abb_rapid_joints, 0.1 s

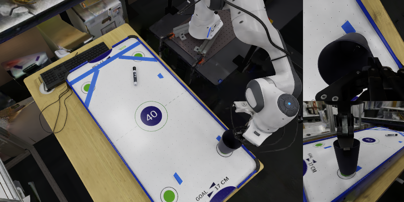R joints 52 44 7 -72 -12 116 10, 422 614 212, 6 -6 -100, -77 63 -8, 4. Camera 898 602 1188, -28 -35 -89, -75 66 -2
MoveAbsJ [52.3,43.7,6.9,-72.0,-12.4,115.8,10.2], vmax, fine, tool0;
g_MoveTo 3.6;

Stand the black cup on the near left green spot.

MoveAbsJ [52.1,46.6,7.1,-69.5,-12.5,116.1,8.9], vmax, fine, tool0;
g_MoveTo 0.2;
